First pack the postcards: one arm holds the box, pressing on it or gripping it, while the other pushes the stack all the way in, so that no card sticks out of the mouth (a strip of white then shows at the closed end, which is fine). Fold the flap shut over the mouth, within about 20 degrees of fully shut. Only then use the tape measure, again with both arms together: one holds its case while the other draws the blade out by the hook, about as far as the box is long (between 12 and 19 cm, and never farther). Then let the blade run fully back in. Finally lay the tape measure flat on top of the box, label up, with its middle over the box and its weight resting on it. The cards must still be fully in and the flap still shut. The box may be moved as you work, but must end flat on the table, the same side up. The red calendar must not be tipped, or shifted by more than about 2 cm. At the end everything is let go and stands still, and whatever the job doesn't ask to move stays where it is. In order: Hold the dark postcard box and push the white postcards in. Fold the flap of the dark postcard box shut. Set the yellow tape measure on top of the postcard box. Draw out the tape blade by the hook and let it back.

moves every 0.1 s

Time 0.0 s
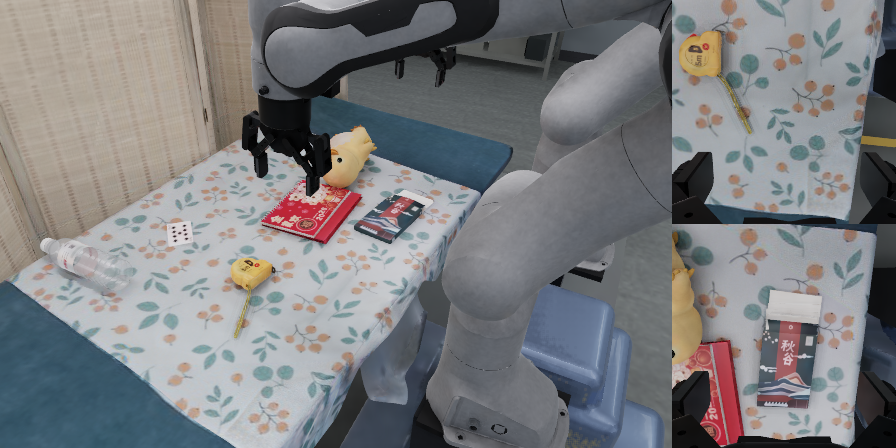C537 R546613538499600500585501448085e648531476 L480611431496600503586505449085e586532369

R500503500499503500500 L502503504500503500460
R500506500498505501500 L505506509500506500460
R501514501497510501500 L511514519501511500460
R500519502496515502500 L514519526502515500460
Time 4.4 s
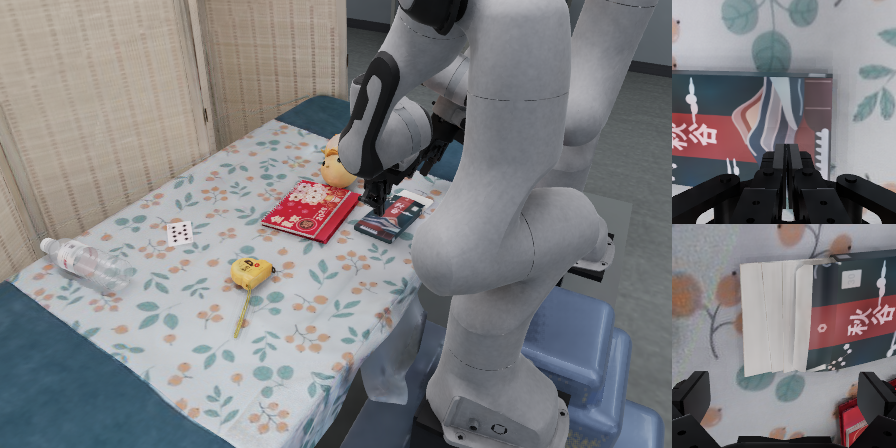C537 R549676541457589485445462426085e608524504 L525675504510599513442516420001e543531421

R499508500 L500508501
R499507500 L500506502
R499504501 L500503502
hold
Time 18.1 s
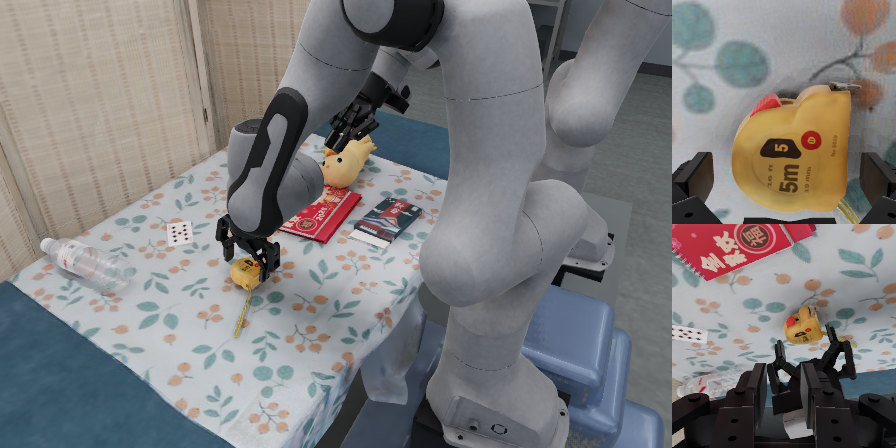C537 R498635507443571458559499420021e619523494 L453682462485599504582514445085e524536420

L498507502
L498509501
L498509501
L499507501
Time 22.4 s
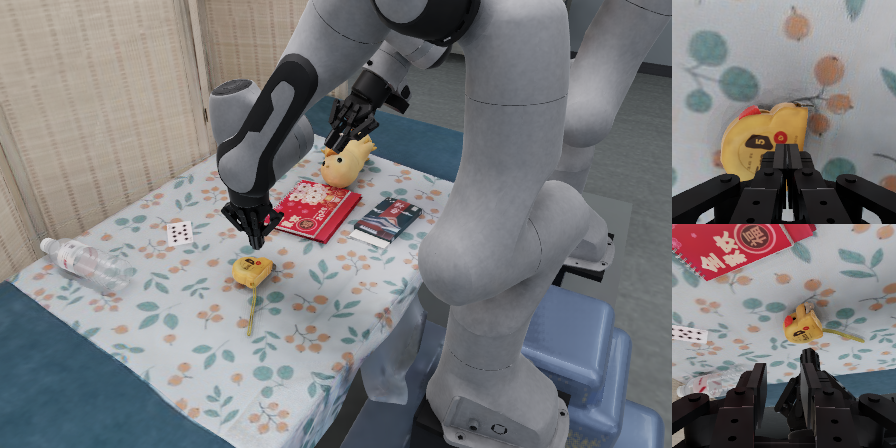C537 R498635507443571458559499420021e619523494 L460667466503600505595499468001e531529411

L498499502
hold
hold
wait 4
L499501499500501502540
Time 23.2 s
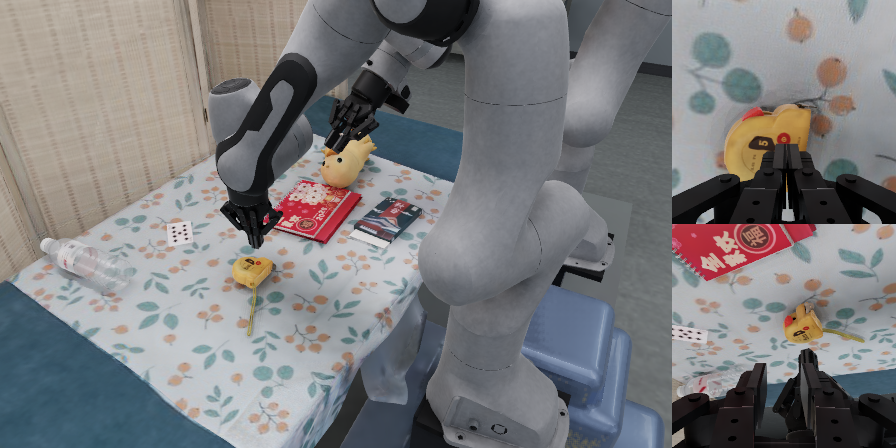C537 R498635507443571458559499420021e619523494 L459667466503600504595499467003e531530411

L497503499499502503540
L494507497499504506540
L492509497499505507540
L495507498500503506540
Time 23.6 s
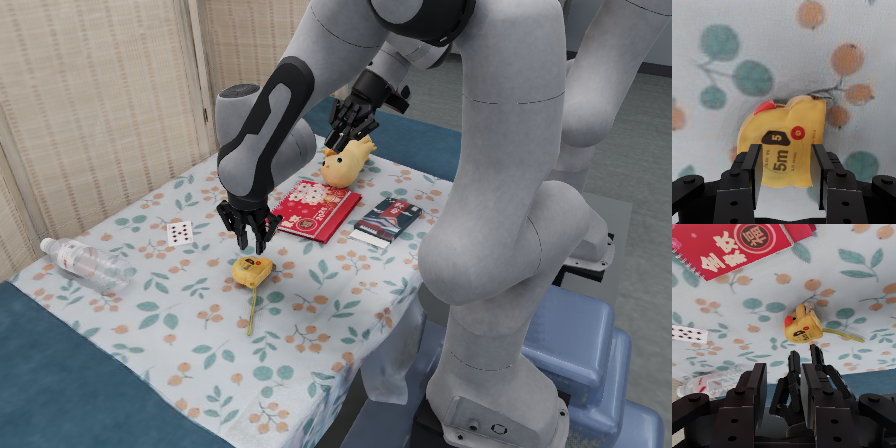C537 R498635507443571458559499420021e619523494 L457669465496600503593505463034e530530412

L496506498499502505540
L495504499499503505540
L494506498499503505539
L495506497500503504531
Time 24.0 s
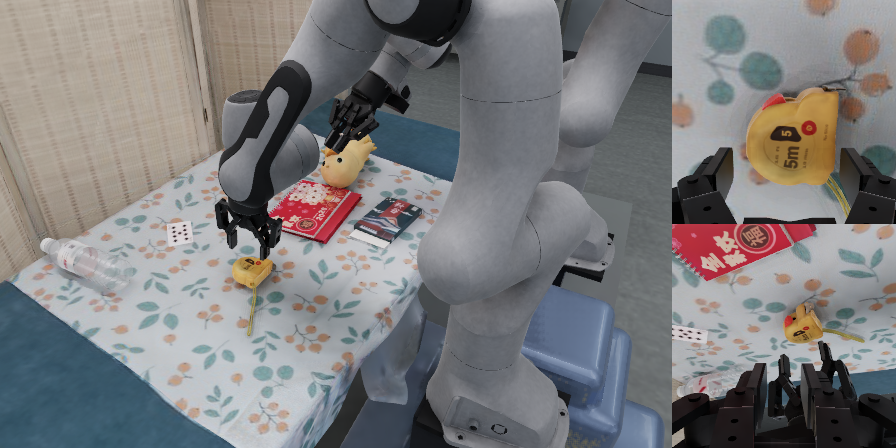C537 R498635507443571458559499420021e619523494 L455671465490599502591510459067e530531414

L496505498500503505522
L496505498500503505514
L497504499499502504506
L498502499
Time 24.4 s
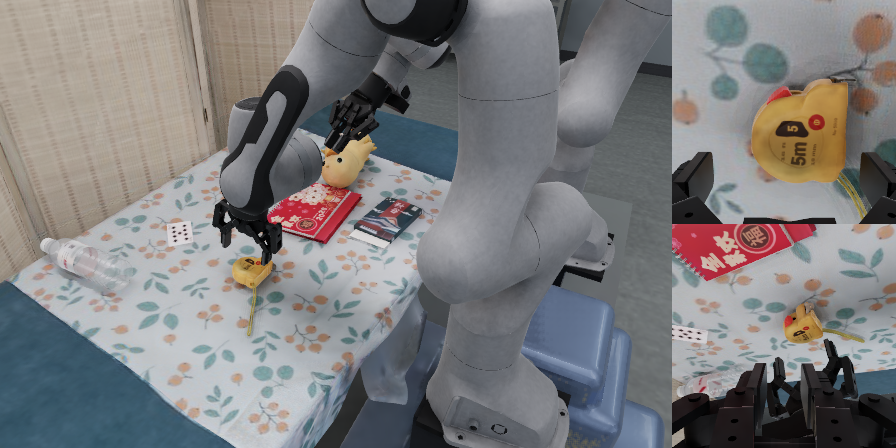C537 R498635507443571458559499420021e619523494 L453673464485599502589515456085e529532415

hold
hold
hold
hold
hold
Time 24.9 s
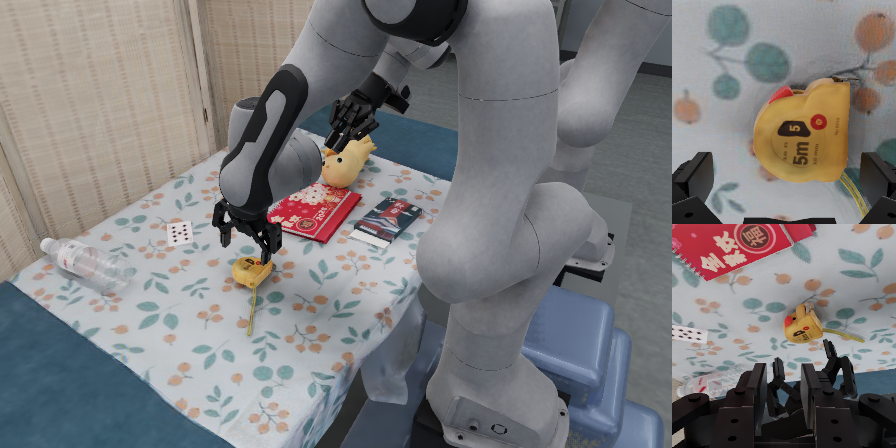C537 R498635507443571458559499420021e619523494 L453673464484599502588515456085e529532416

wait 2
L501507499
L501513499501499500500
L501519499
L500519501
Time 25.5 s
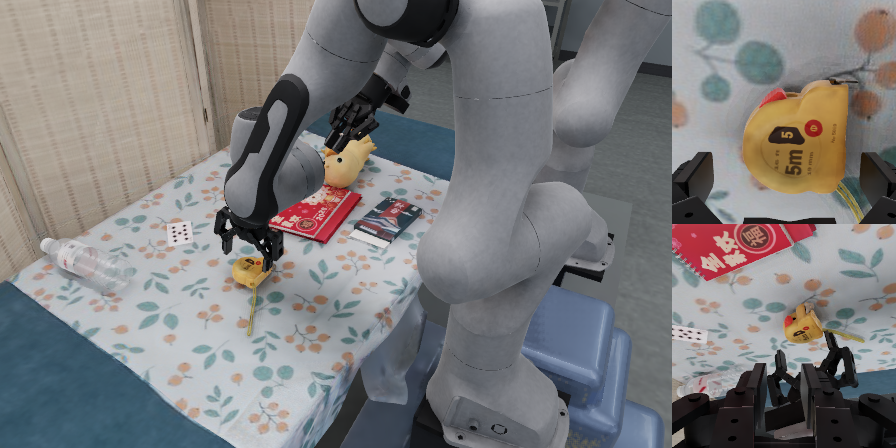C537 R498635507443571458559499420021e619523494 L454678463484599502589516457085e527534418

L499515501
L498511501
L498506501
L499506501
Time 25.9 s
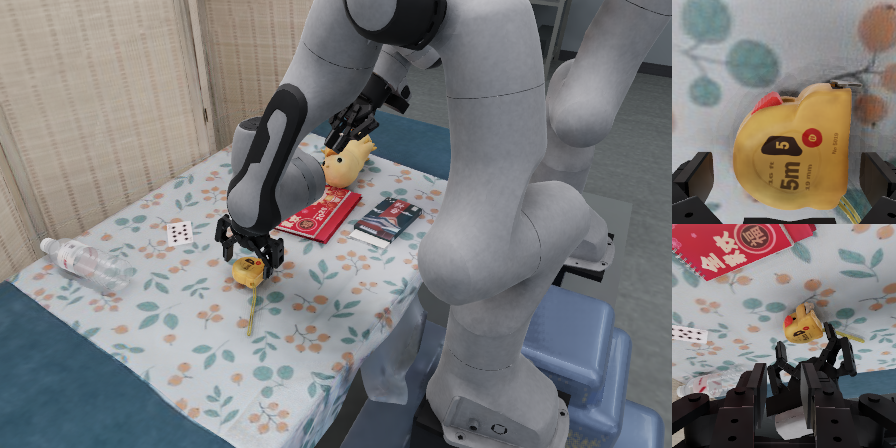C537 R498635507443571458559499420021e619523494 L454682463484599503589516457085e525536421

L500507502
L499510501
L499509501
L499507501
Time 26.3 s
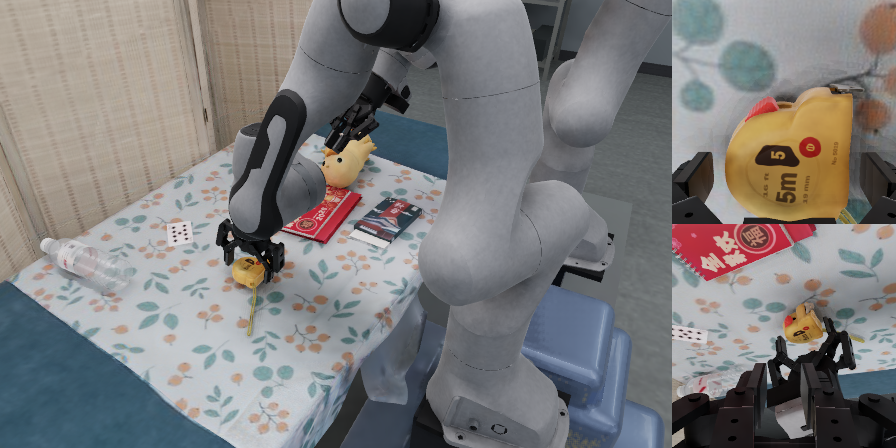C537 R498635507443571458559499420021e619523494 L454685463484599503589516457085e523537423

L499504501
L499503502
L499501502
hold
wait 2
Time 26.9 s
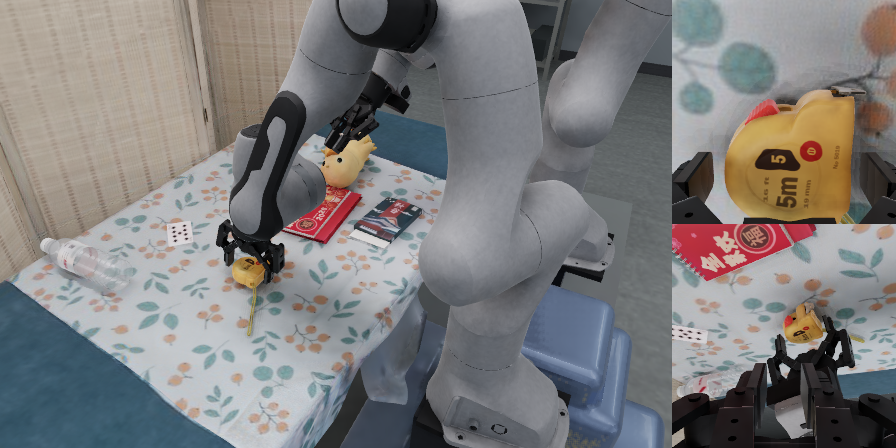C537 R498635507443571458559499420021e619523494 L454685463484599503589516457085e523537423

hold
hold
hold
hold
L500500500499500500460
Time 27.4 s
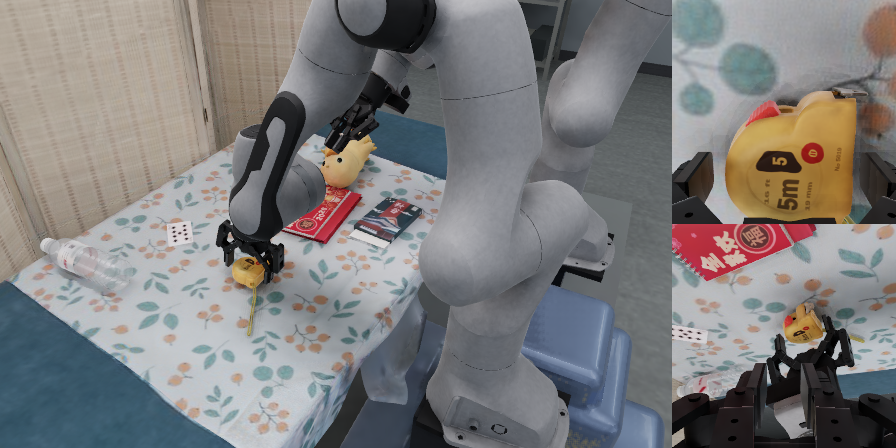C537 R498635507443571458559499420021e619523494 L454685463484599503589515457083e523538423

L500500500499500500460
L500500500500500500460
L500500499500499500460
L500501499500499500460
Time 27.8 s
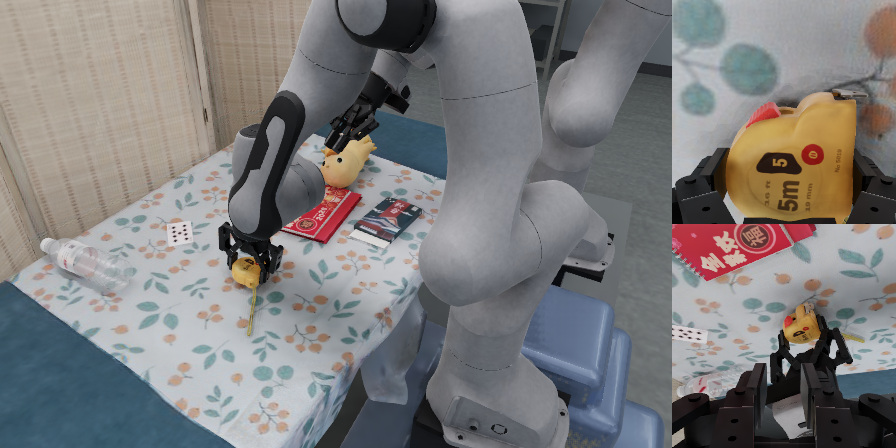C537 R498635507443571458559499420021e619523494 L454685464484599502589515457064e523538423

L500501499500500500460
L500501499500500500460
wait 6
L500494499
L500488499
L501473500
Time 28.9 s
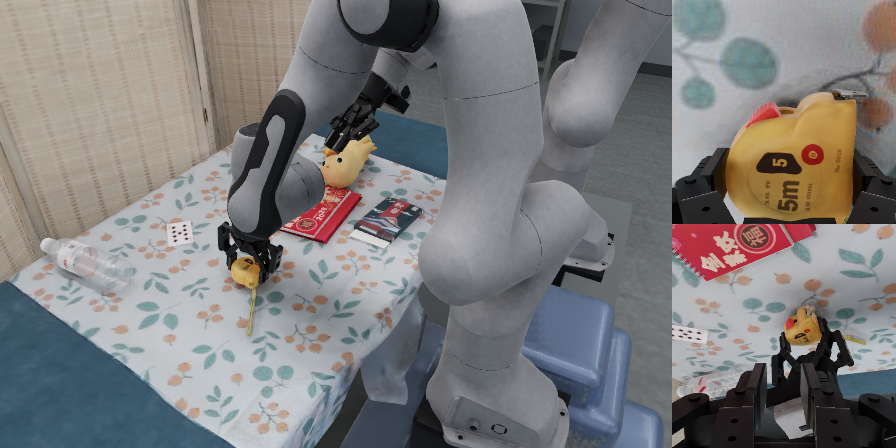C537 R498635507443571458559499420021e619523494 L453683463484599502589515457064e524536422

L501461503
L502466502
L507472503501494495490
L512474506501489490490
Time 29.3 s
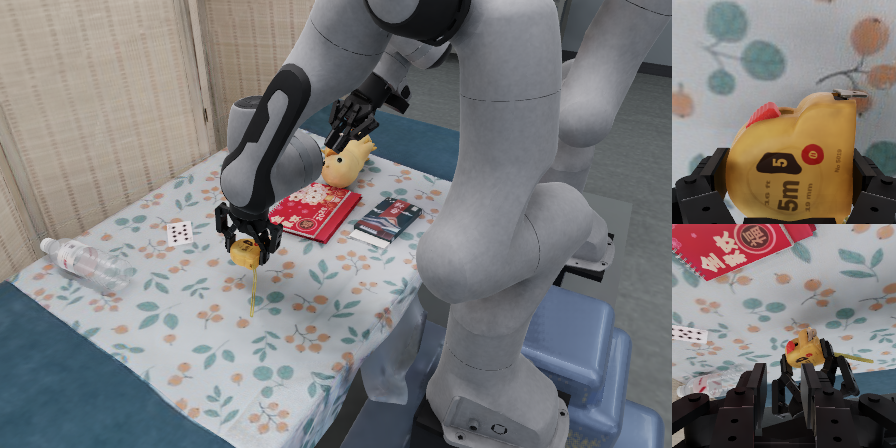C537 R498635507443571458559499420021e619523494 L454673463486599502591514461064e530531415

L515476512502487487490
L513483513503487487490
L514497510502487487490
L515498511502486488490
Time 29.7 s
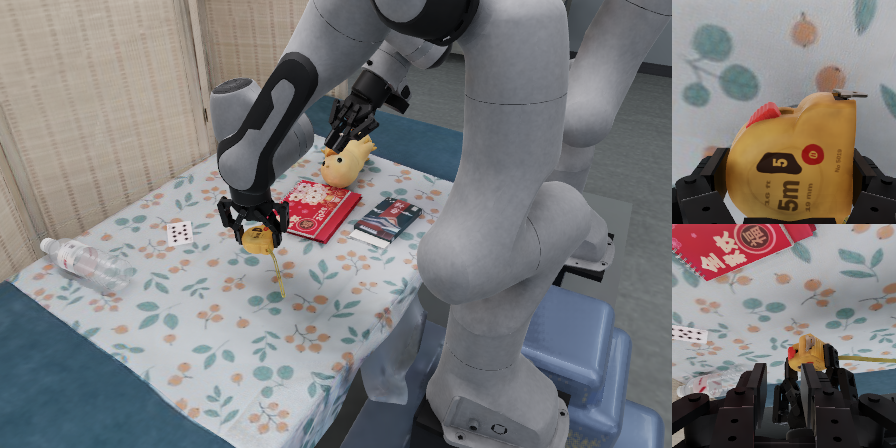C537 R498635507443571458559499420021e619523494 L462667467507600504598494483064e531530412

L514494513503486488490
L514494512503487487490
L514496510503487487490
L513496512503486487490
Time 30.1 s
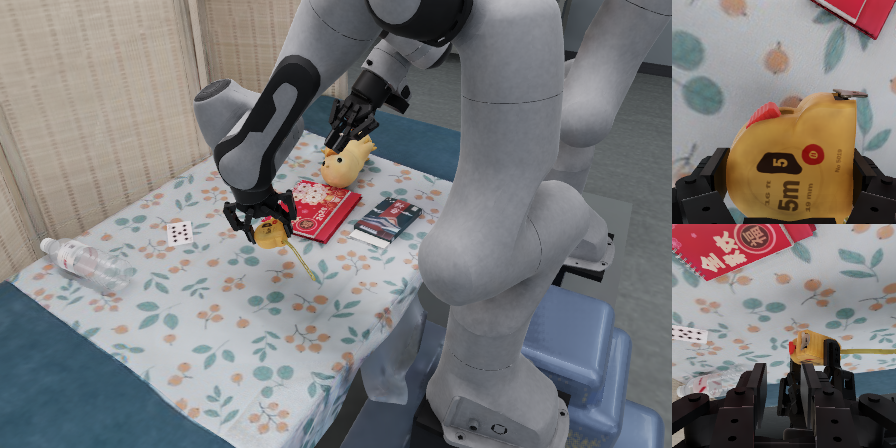C537 R498635507443571458559499420021e618523494 L468666471523597510597476503064e530531413

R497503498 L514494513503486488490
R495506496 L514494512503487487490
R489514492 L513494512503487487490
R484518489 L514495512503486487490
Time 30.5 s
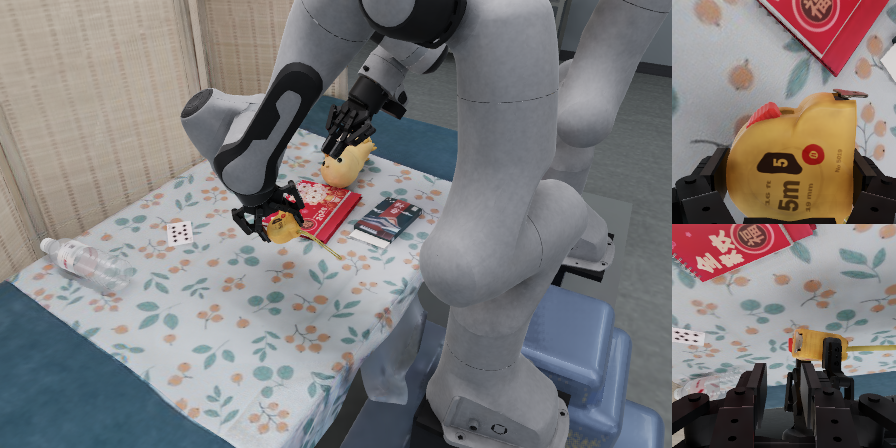C537 R496638505444571458559499420021e614523495 L474665474538591519588459522064e528532414

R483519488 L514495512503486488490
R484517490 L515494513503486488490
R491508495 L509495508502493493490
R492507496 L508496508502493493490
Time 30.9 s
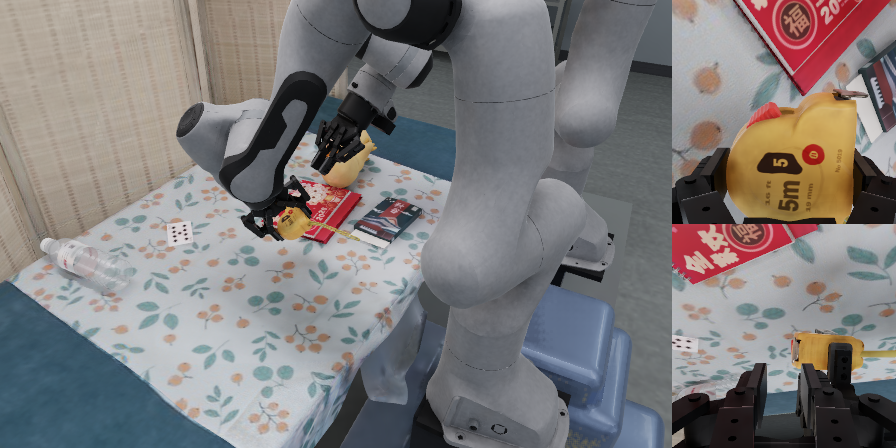C537 R491645501444571458559499420021e605524497 L479665477546585527578447533064e527532414

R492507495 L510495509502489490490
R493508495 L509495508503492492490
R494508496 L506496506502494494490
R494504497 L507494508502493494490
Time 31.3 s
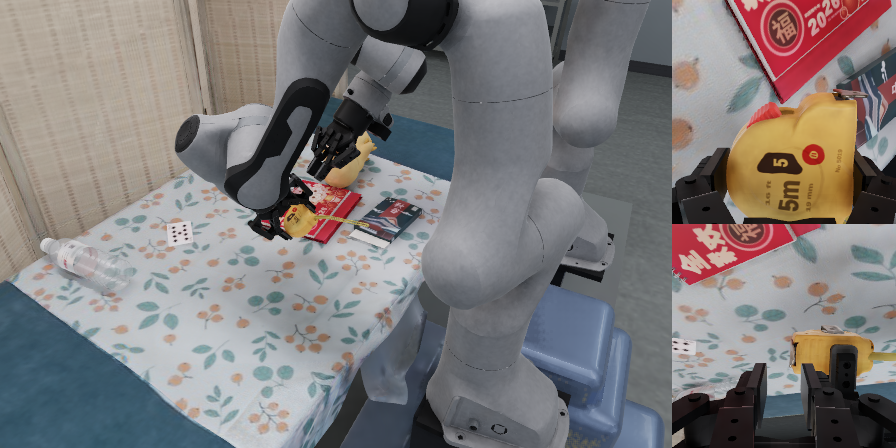C537 R488647500444571458559499420021e601524497 L482664479551579534567439542064e526533415

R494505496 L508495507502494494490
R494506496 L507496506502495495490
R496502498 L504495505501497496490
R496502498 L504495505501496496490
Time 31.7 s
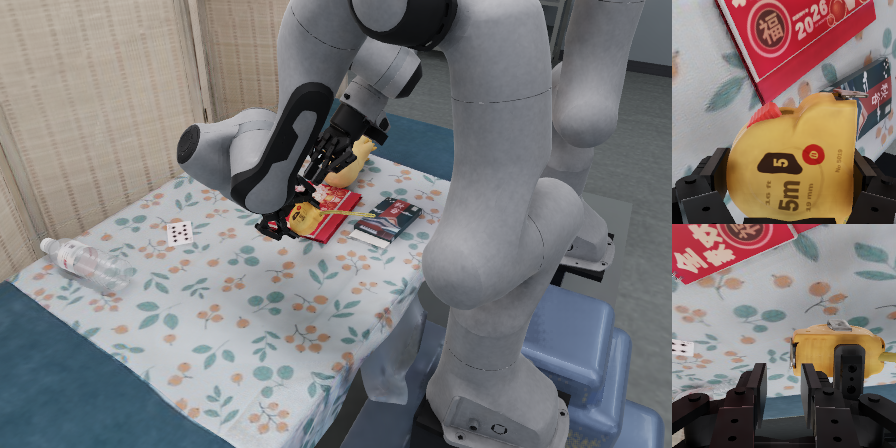C537 R487649498444571458559499420021e598525498 L485664481554574540558433547064e525533414

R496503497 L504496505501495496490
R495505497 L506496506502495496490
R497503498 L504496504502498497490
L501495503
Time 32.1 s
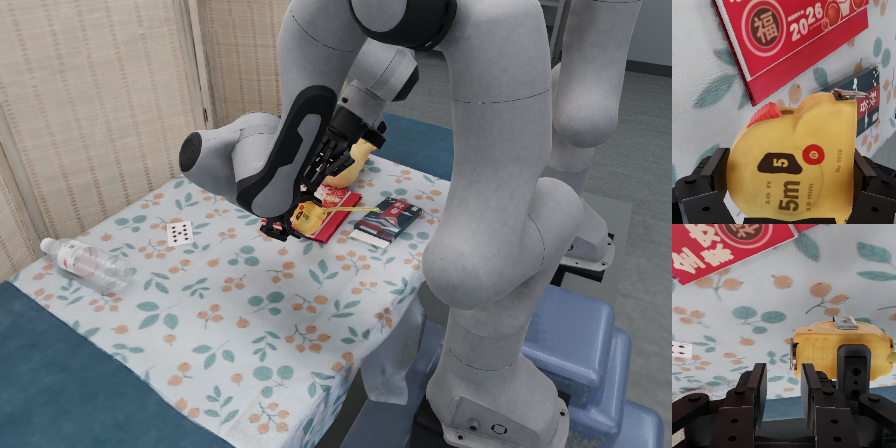C537 R485651497444571458559499420021e596526498 L486664482555572543552430549064e525533414

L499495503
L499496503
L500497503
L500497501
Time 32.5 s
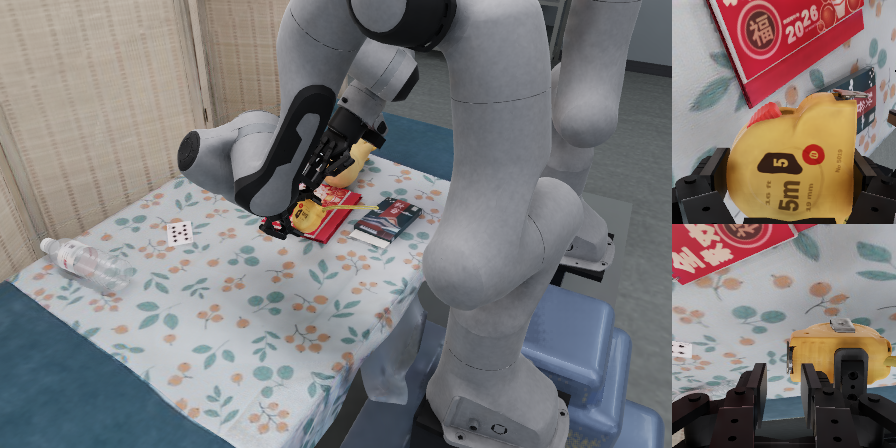C537 R485651497444571458559499420021e596526498 L486663483555571544552430548064e525533414

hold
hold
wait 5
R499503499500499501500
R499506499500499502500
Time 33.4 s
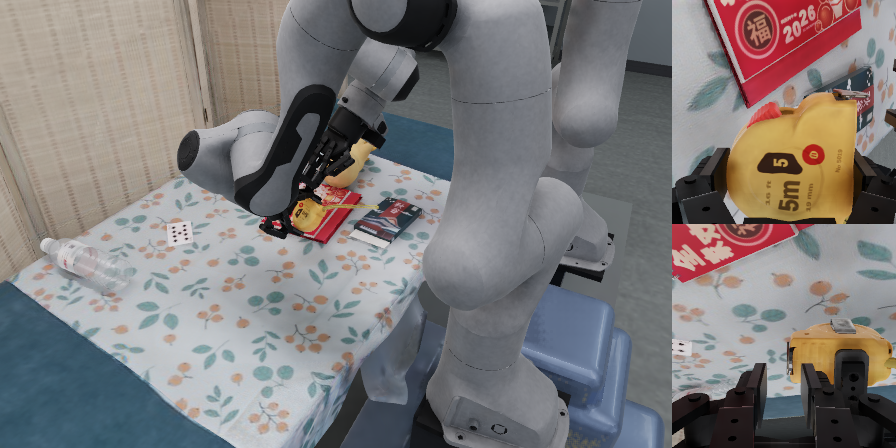C537 R485651497443571458560500420021e596526498 L486663483555571544552430548064e525533414

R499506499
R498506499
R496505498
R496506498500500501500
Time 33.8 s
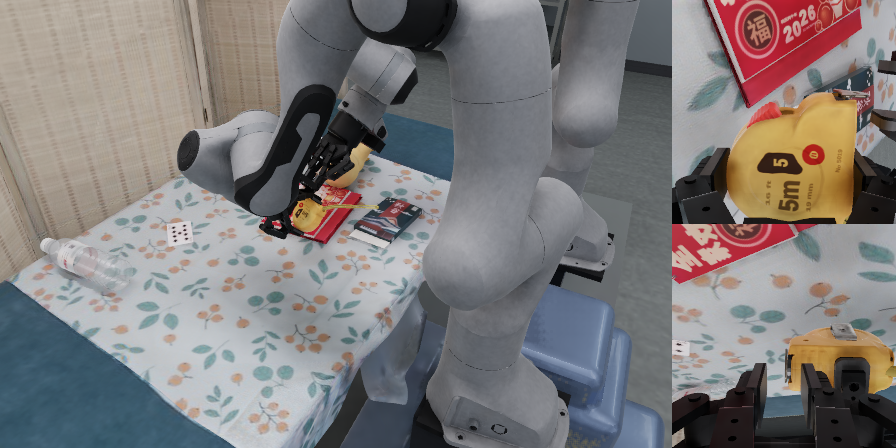C537 R485652497442570457560501420021e594526498 L486663483555571544552430548064e525533414

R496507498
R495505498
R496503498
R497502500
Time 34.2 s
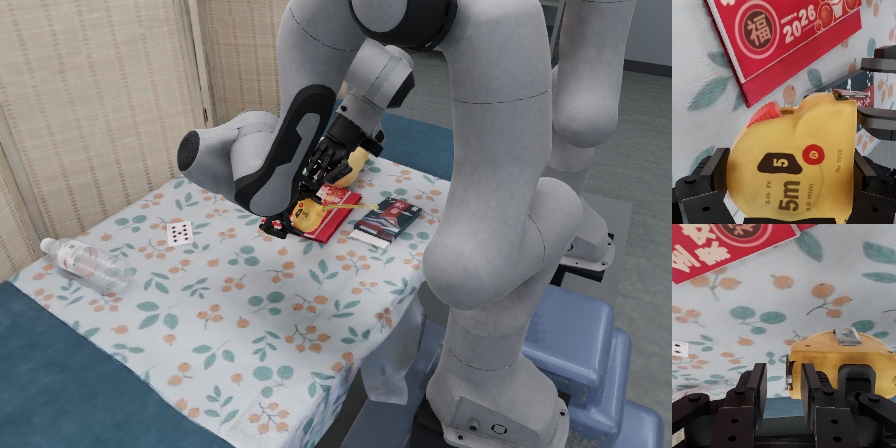C537 R484654496442569457560501420021e592527499 L486663483555571544552430548064e525533414

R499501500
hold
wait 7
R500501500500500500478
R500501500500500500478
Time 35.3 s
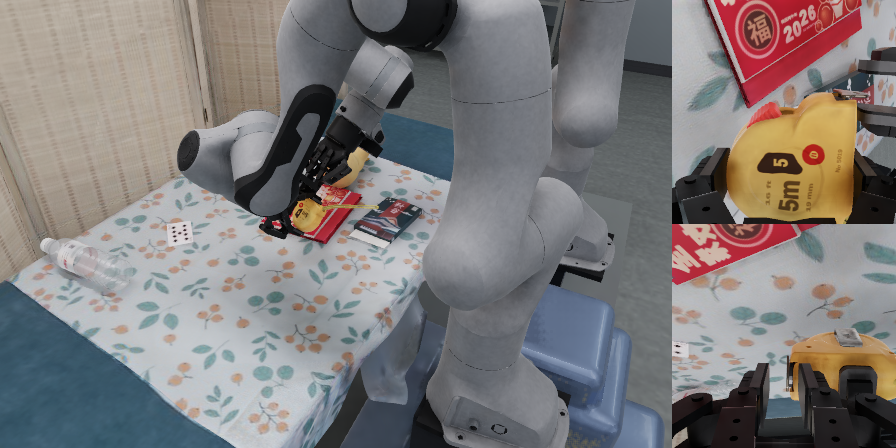C537 R484655496442570458560501420014e591527499 L486663483555571544552430548064e525533414

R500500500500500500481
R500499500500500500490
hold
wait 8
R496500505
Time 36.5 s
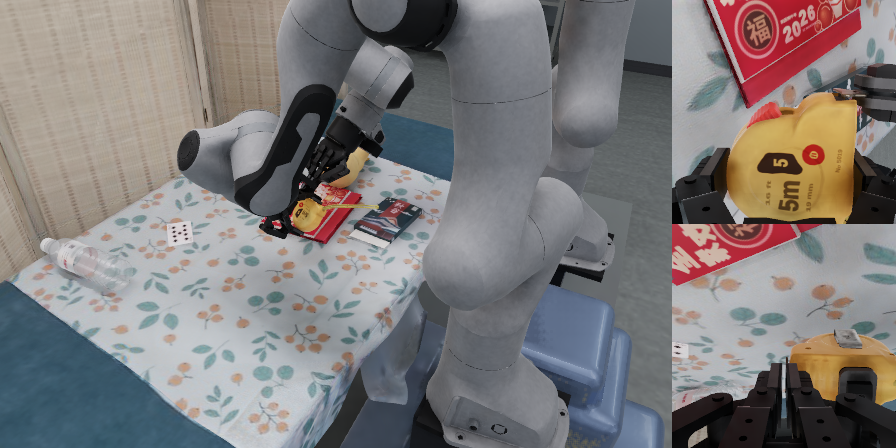C537 R484655496442570458560501420003e591527499 L486662483555571544552430548064e525533414

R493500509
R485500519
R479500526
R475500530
